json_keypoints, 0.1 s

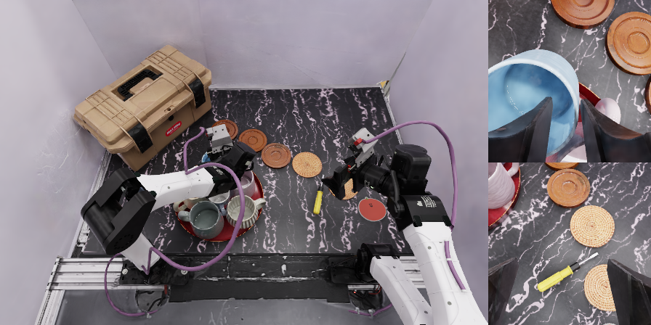R 233 -216 205, 69 59 -41, 65 -76 0, 91. L 338 103 95, 84 19 -51, 28 -95 11, 28. Camera -126 22 852, 51 2 -86, 0 -100 -3
{"right": {"points": [149.4, -286.9, 254.3, 196.7, -174.0, 204.8, 268.4, -258.2, 204.7]}, "left": {"points": [237.3, 80.9, 156.3, 344.7, 80.7, 97.7, 331.3, 126.1, 92.4]}}

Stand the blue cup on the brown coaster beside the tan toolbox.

{"right": {"points": [149.4, -287.0, 254.3, 196.6, -173.8, 204.6, 268.8, -258.9, 204.7]}, "left": {"points": [241.4, 78.7, 161.4, 350.0, 74.1, 105.5, 337.8, 119.1, 98.0]}}
